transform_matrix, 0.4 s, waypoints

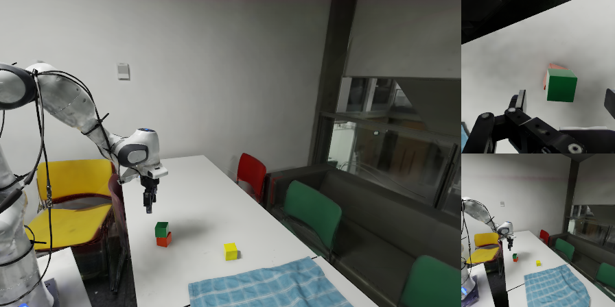R 446 97 195, 0 1 -100, 58 82 1, 88. Camera 88 -798 749, 63 71 -31, 76 -65 4
matrix: -0.818 0.575 0.001 0.446 0.575 0.818 0.012 0.097 0.006 0.010 -1.000 0.195; gripper: 0.088

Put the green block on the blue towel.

matrix: -0.769 0.639 -0.005 0.482 0.639 0.769 0.008 0.084 0.009 0.003 -1.000 0.108
